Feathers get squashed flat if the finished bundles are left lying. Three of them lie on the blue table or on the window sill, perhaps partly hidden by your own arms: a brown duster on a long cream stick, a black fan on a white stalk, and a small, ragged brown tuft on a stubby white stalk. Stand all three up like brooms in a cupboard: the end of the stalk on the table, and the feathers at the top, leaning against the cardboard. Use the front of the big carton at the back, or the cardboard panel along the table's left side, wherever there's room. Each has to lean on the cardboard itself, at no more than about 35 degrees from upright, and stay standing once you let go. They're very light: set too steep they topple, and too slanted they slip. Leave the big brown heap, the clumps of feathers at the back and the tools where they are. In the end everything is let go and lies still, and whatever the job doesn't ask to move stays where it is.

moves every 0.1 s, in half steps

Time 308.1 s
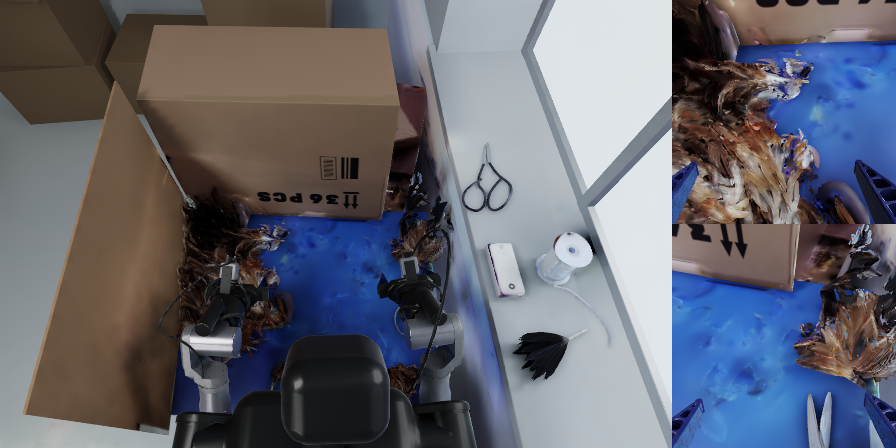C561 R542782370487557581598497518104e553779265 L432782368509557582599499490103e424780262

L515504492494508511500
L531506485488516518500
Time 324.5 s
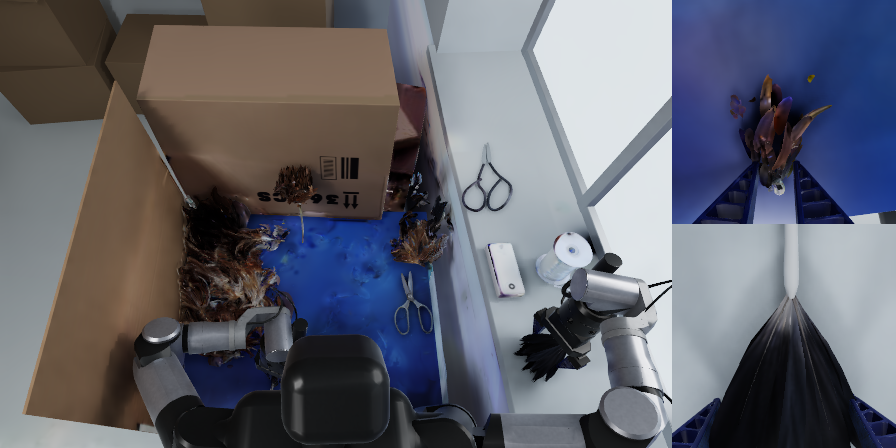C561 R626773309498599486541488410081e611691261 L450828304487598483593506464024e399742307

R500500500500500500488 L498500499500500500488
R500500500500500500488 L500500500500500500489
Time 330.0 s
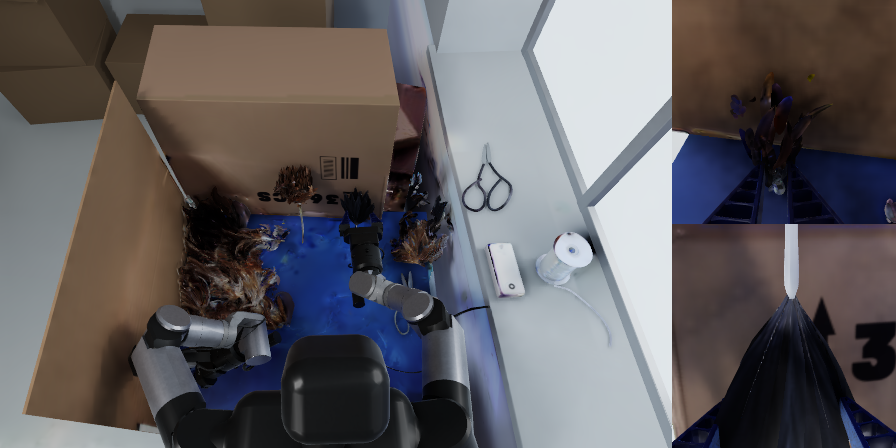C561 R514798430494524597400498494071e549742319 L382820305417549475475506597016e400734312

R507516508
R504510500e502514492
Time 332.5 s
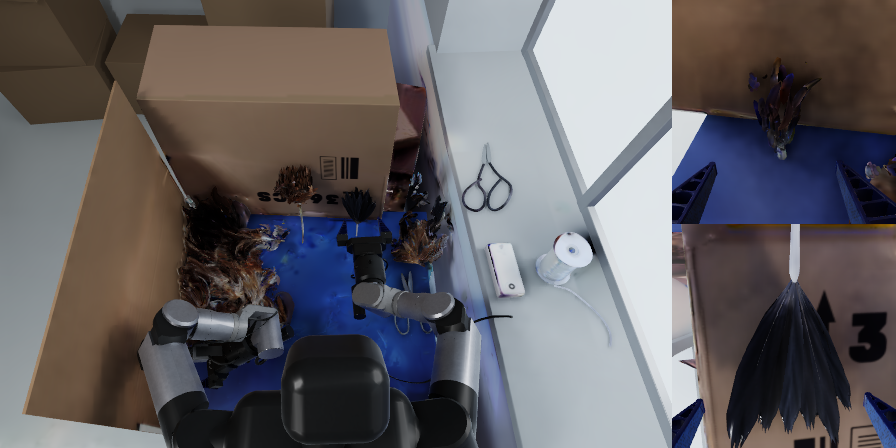C561 R516795418495523597400499495103e560740318 L393814308417549475475506597083e406732315

R495492429 L561468522503500499518
R500496450 L543478514501500498516e541474525
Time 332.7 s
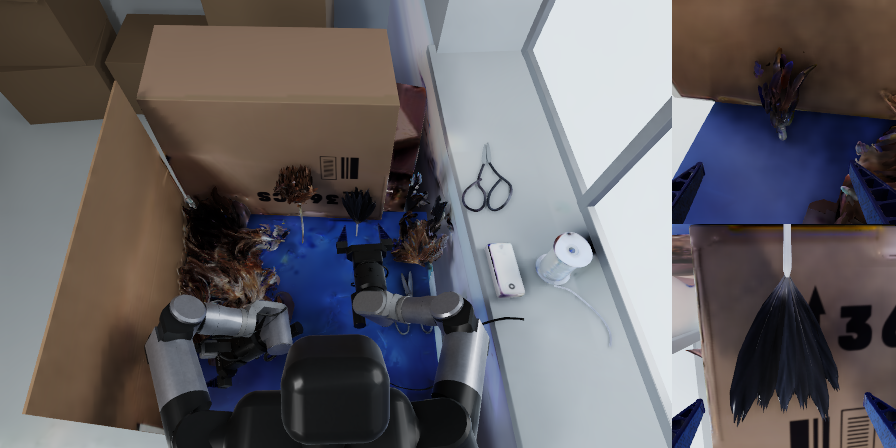C561 R516794412495524597400499495103e564738318 L399811310417550475475507597097e410731317

R501500464 L526484512502500501508
R501502482 L510492507
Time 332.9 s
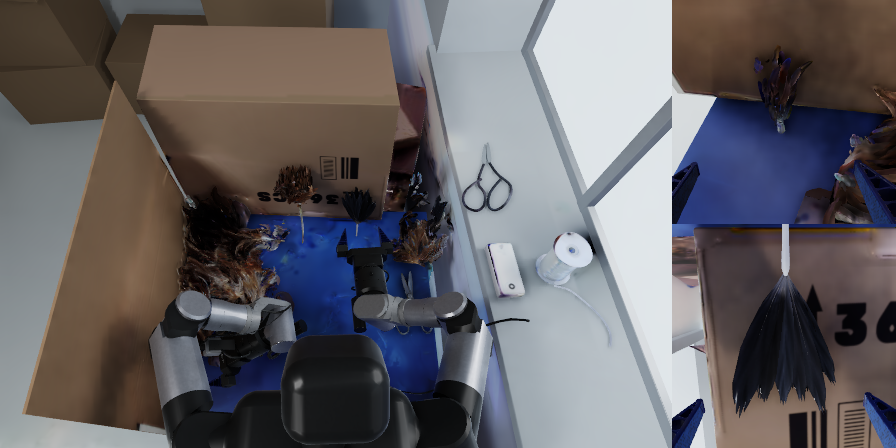C561 R516794410494524597400499495103e565738318 L401810311417549475475506597102e412729319

R502504492 L504496502
R501502498
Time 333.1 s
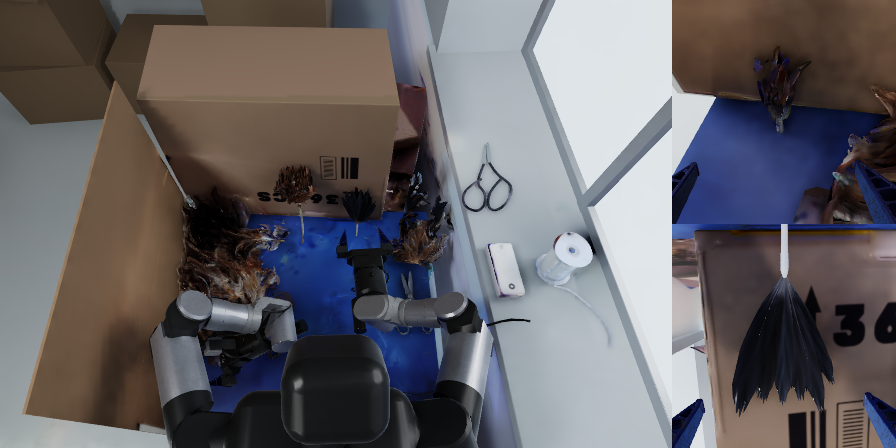C561 R516794409494524597400499494103e565738318 L401810311417549475475506597103e413729319

R501504498
hold
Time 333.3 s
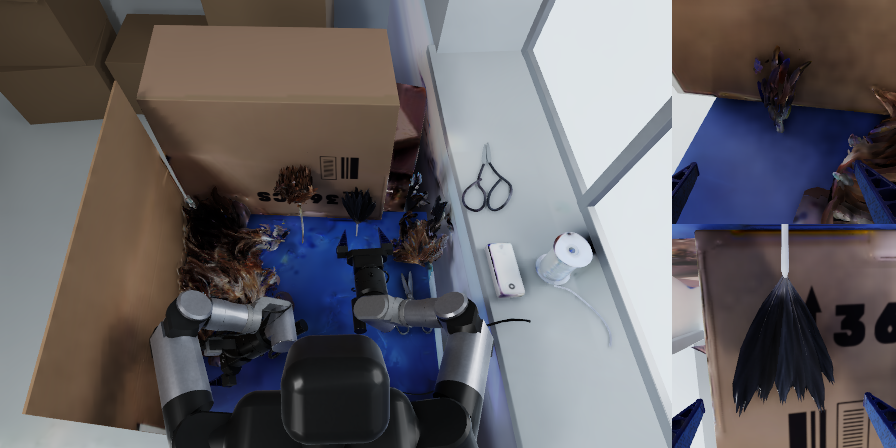C561 R516794409494524597400499494103e565738318 L401809311417549475475506597103e413729319

hold
hold
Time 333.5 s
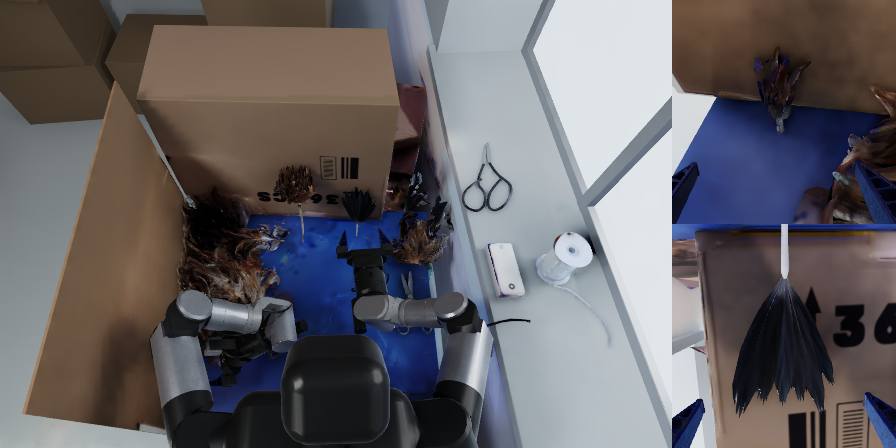C561 R516794409494524597400499494103e565738318 L401809311417549475475506597103e413729319

hold
hold
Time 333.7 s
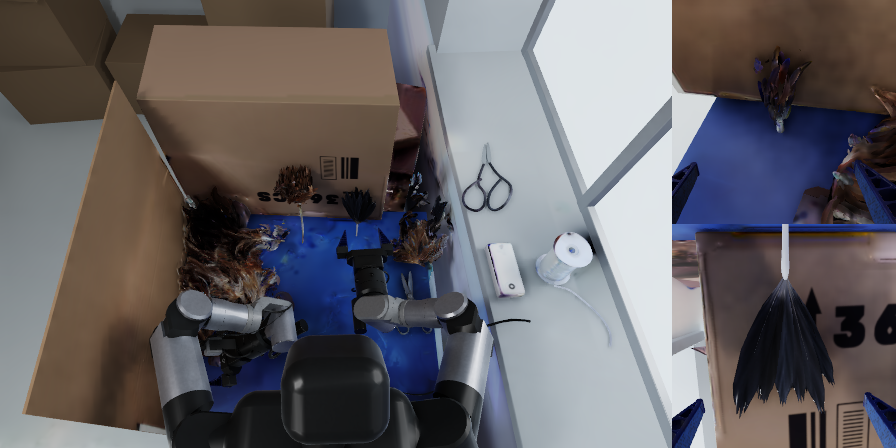C561 R516794409494524597400499494103e565738318 L401809311417549475475506597103e413729319

hold
hold
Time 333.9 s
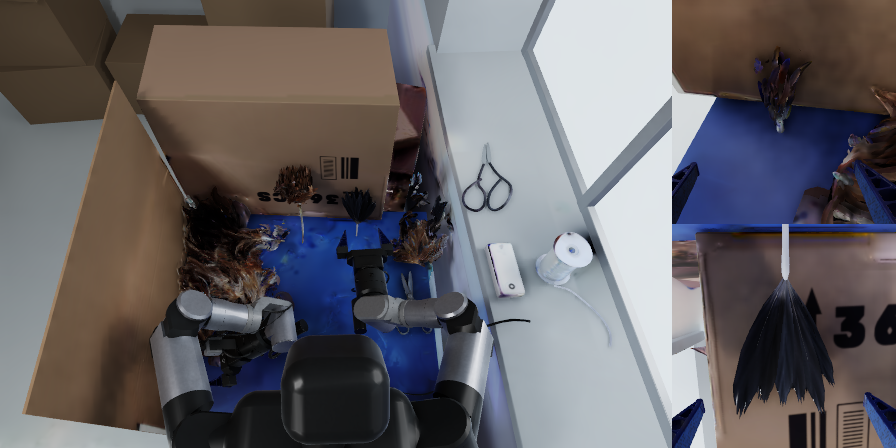C561 R516794409494524597400499494103e565738318 L401809311417549475475506597103e413729319

hold
hold
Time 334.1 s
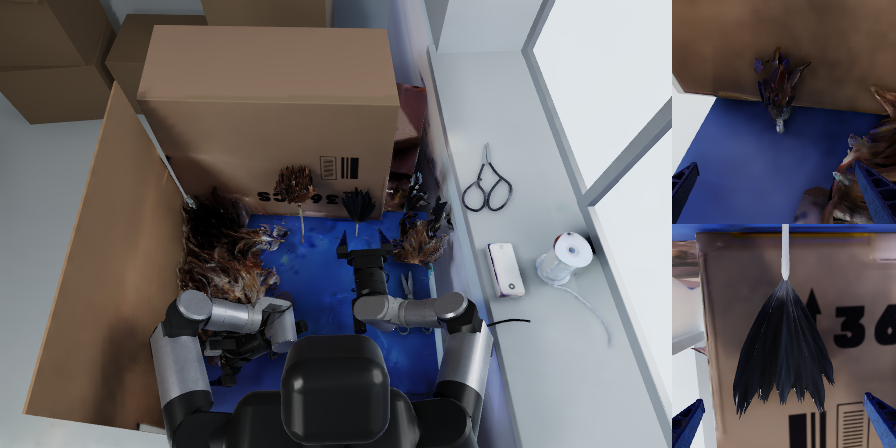C561 R516794409494524597400499494103e565738318 L401809311417549475475506597103e413729319

done
